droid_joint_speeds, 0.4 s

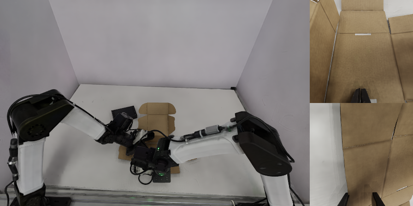R joints 77 120 81 -47 21 -16, 151 -26 23, 36 -2 -93, 93 3 36, 25. L joints -43 114 50 15 33 32, 251 40 15, 3 -77 -64, -100 -3 -1, 0. Camera -172 1 675, 75 1 -66, 2 -100 1

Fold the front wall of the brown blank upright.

[0.00, 0.01, 0.01, 0.00, 0.00, 0.00, 0.71, 0.00, 0.00, 0.00, 0.00, 0.00, 0.00, 1.00]
